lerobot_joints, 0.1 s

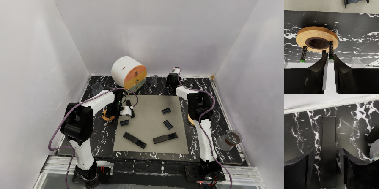R joints 12 143 106 7 21 13, 646 -230 43, 86 -20 -47, -22 -97 -1, 50. L joints -20 112 83 -64 -10 70, 337 247 73, 1 18 -98, -100 0 -1, 9. Camera -81 8 817, 62 2 -78, -1 -100 -3
{"right_j1.pos": 11.6, "right_j2.pos": 143.2, "right_j3.pos": 106.2, "right_j4.pos": 6.6, "right_j5.pos": 21.3, "right_j6.pos": 12.5, "right_grip.pos": 57, "left_j1.pos": -20.1, "left_j2.pos": 111.6, "left_j3.pos": 82.5, "left_j4.pos": -63.9, "left_j5.pos": -9.6, "left_j6.pos": 69.9, "left_grip.pos": 11}

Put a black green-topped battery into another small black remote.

{"right_j1.pos": 12.3, "right_j2.pos": 139.5, "right_j3.pos": 104.2, "right_j4.pos": 4.2, "right_j5.pos": 21.9, "right_j6.pos": 13.3, "right_grip.pos": 57, "left_j1.pos": -19.9, "left_j2.pos": 109.4, "left_j3.pos": 86.9, "left_j4.pos": -68.8, "left_j5.pos": -9.0, "left_j6.pos": 70.2, "left_grip.pos": 0}
